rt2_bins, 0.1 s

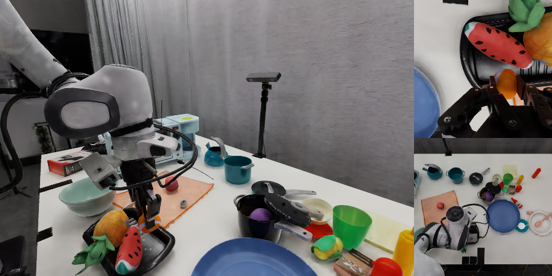R 473 -69 88, -2 0 -100, -6 100 0, 35. Camera 352 -493 408, 57 77 -29, 79 -61 -5

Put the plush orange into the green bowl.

0 125 148 136 127 127 119 254
